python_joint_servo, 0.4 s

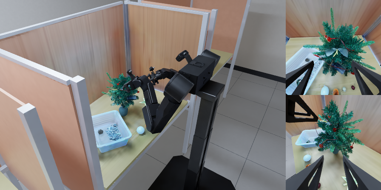R joints -14 27 11 -98 -42 35 43, 455 -139 303, 58 72 -39, 78 -63 0, 50. L joints 22 3 -31 108 -9 29 -77, 482 46 356, 81 -7 -58, -5 -100 5, 99. Camera -400 1078 1197, 49 -67 -56, -81 -59 0
right.servo_j([-0.252, 0.469, 0.195, -1.710, -0.728, 0.615, 0.746])
right.gripper.move(0.050)
left.servo_j([0.392, 0.046, -0.547, 1.882, -0.155, 0.499, -1.352])
left.gripper.move(0.099)

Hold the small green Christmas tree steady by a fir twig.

right.servo_j([-0.273, 0.388, 0.218, -1.681, -0.635, 0.573, 0.735])
right.gripper.move(0.049)
left.servo_j([0.392, 0.049, -0.547, 1.881, -0.155, 0.499, -1.351])
left.gripper.move(0.100)
